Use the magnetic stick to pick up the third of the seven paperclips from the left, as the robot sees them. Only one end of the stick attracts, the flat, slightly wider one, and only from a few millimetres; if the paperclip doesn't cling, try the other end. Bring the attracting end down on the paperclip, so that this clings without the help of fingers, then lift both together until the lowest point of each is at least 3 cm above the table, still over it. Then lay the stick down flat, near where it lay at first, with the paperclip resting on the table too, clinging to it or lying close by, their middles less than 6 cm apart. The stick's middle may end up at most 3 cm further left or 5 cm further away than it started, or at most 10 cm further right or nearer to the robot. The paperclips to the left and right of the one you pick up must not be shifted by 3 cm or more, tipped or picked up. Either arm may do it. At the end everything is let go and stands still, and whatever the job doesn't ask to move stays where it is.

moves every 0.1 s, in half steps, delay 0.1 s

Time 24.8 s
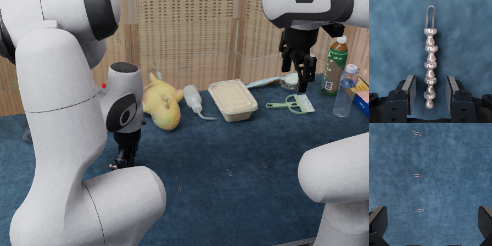C537 R565655493501600504523504403085e590574374 L459731499495600502527500596030e446581426

L499446498500500500520
L499430496498500500520
L499426494498500500518
L501432494498500500509
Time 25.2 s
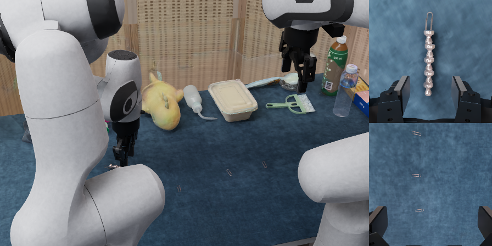C537 R565655493501600504523504403085e590574374 L458721499495600502526499596045e449576419

L503450495
L501462496
L499482496
L499494496
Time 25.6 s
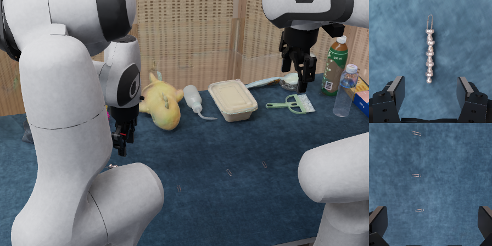C537 R565655493501600504523504403085e590574374 L458711499496600502526499596050e453572412

L501500496
hold
hold
hold
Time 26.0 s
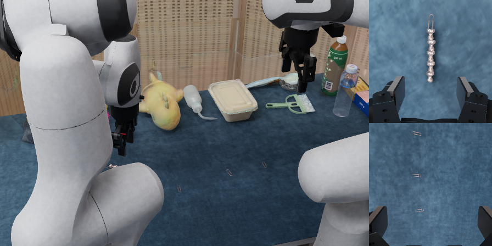C537 R565655493501600504523504403085e590574374 L459711499496600502526500596050e454572411

hold
hold
hold
hold
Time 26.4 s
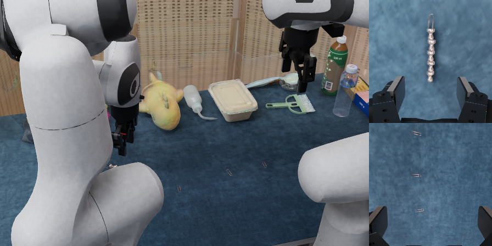C537 R565655493501600504523504403085e590574374 L459711499496600501526500596050e454572411

hold
hold
hold
hold
